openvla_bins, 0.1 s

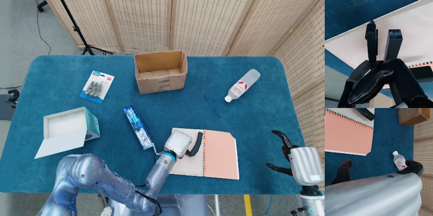R 363 133 598, -38 -23 90, 0 -97 -25, 105, tips 10 68 137, 5 159 139, -8 82 87, -26 81 81, -40 82 67. L 93 178 764, 43 57 70, 51 -79 34, 25, tips 14 100 106, 33 121 133, 33 87 88, 41 86 64, 54 82 51. Camera 821, 0 -38 -93

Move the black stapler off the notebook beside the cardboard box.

128 128 128 128 128 128 255 128 128 128 128 128 128 128 128 128 128 128 128 128 128 128 126 117 130 128 129 129 0 128 128 128 128 128 128 128 128 128 128 128 128 128 128 128
